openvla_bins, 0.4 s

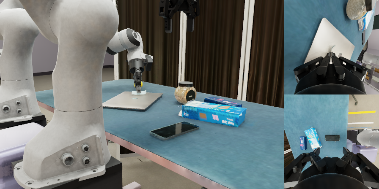R 112 -193 812, 2 96 26, -77 18 -61, 85. L -17 -24 1357, 8 90 -42, 10 -43 -90, 3. Camera 320, 0 -97 -23

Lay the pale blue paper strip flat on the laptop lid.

128 128 128 128 128 128 255 128 128 128 128 128 127 49
